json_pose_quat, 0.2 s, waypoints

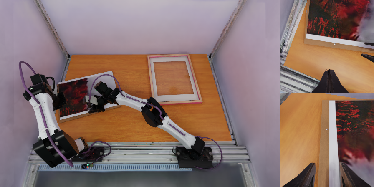R 260 313 48, -24 79 -56, 96 28 -1, 30. L 210 421 201, 23 10 -97, 43 -91 0, 0. Camera -163 4 967, 51 -1 -86, 0 -100 1
{"right": {"position": [0.260, 0.313, 0.048], "rotation": [0.378, -0.532, -0.707, -0.274], "gripper": 0.030}, "left": {"position": [0.210, 0.421, 0.201], "rotation": [0.026, -0.968, -0.216, -0.124], "gripper": 0.000}}

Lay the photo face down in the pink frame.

{"right": {"position": [0.262, 0.310, 0.021], "rotation": [0.373, -0.541, -0.706, -0.264]}, "left": {"rotation": [0.025, -0.968, -0.217, -0.124]}}
